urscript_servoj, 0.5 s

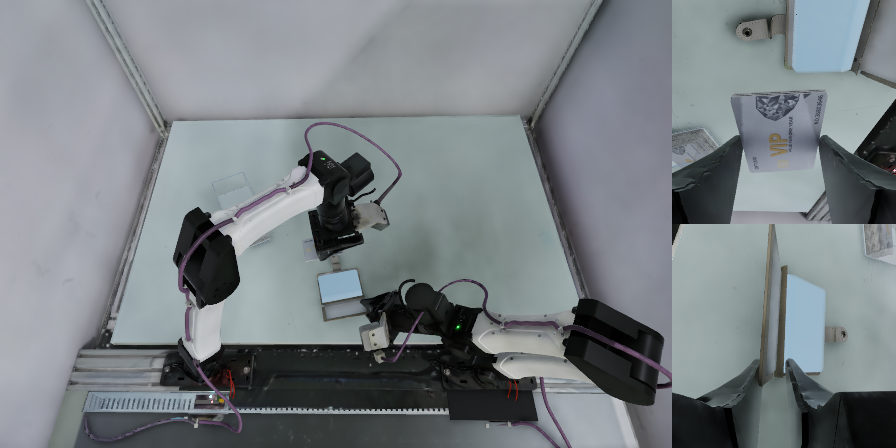R joints 62 63 7 28 -14 -58, 131 -42 51, 20 87 -46, 69 21 69, 16. L joints -47 113 103 -78 4 31, 248 52 134, -2 -9 -100, -98 -22 4, 54. Camera -173 0 944, 51 3 -86, 1 -100 -2
servoj([1.0786, 1.0921, 0.1187, 0.4817, -0.2398, -1.0171]) # right
rq_move(207) # right
servoj([-0.8203, 1.9685, 1.7976, -1.3572, 0.0713, 0.5330]) # left
rq_move(90) # left

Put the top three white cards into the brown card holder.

rq_move(210) # right
servoj([-0.9390, 2.0291, 1.6695, -1.1745, 0.0638, 0.4546]) # left
rq_move(106) # left
